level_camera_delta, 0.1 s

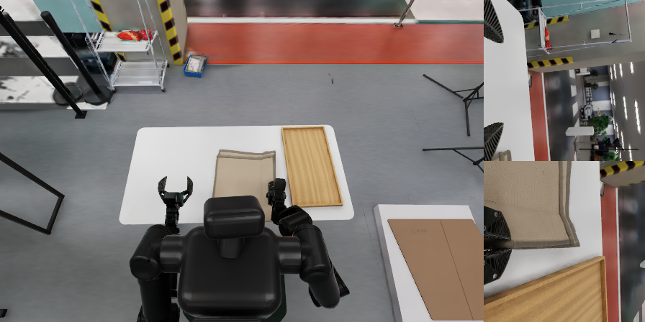R 180 1215 561, 6 57 82, 100 0 -7, 10. L -300 1118 563, -5 11 99, 100 9 4, 93. Camera 1280, 1 87 49, 100 -1 0

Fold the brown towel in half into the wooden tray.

R514440529503498500490
